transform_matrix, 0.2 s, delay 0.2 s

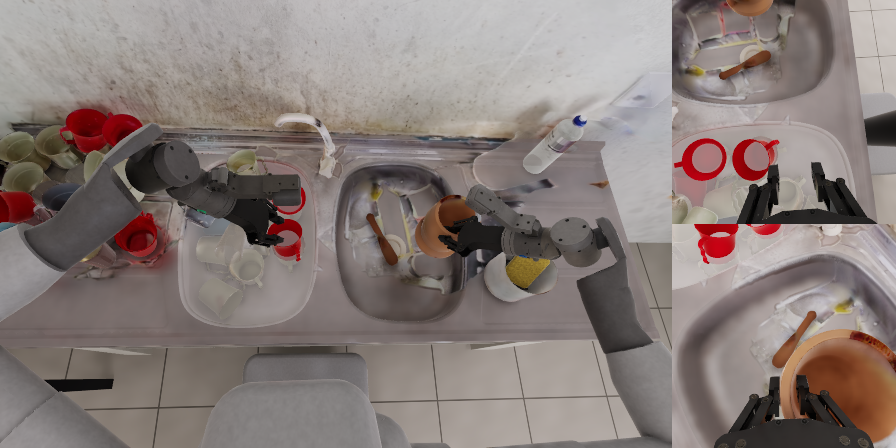R 422 -300 285, 33 58 -74, 88 -48 1, 16. L 392 58 372, -1 -55 -84, -100 -2 2, 32. Camera 135 2 1046, 37 -7 -93, -1 -100 8
right matrix: 0.352 0.875 0.333 0.422 0.651 -0.484 0.585 -0.300 0.672 0.011 -0.740 0.285; gripper: 0.016
left matrix: 0.027 -1.000 -0.012 0.392 -0.836 -0.015 -0.549 0.058 0.548 0.025 -0.836 0.372; gripper: 0.032

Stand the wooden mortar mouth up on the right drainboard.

right matrix: 0.460 0.779 0.427 0.449 0.578 -0.628 0.522 -0.360 0.674 0.006 -0.739 0.277; gripper: 0.000
left matrix: 0.026 -1.000 -0.014 0.392 -0.835 -0.014 -0.550 0.057 0.550 0.026 -0.835 0.373
